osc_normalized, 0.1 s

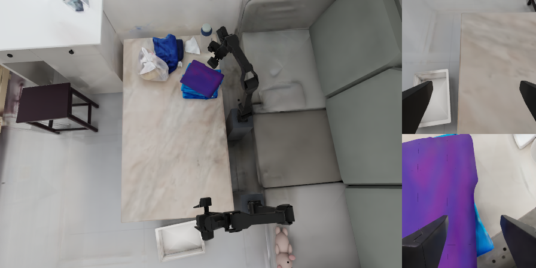R 183 -627 183, 40 -11 -91, -57 -80 -16, 50. L 353 288 265, 74 -1 -67, -1 -100 0, 86. Camera 321 119 1363, -2 -22 -97, -100 7 0

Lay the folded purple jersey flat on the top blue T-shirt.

[-0.006, -0.001, 0.018, 0.000, 0.000, 0.000, -0.22, 0.000, 0.000, 0.000, 0.000, 0.000, 0.000, -1.00]
